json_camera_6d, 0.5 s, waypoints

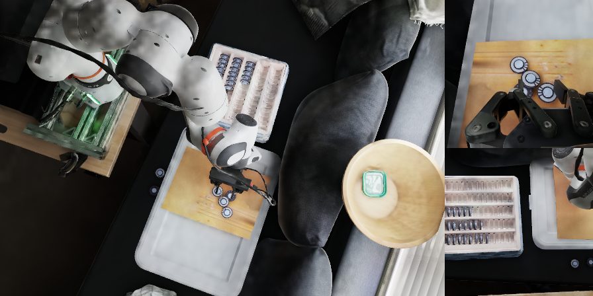R 9 162 1313, -19 72 67, -94 -33 8, 53. Camera 1200, 0 -22 -98
{"arm": {"position": [0.009, 0.162, 1.313], "rotation": [-0.276, 0.618, -0.736, -0.942, -0.326, 0.080], "gripper": 0.053}}

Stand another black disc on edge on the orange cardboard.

{"arm": {"position": [0.007, 0.198, 1.338], "rotation": [-0.276, 0.606, -0.746, -0.940, -0.332, 0.079], "gripper": 0.060}}
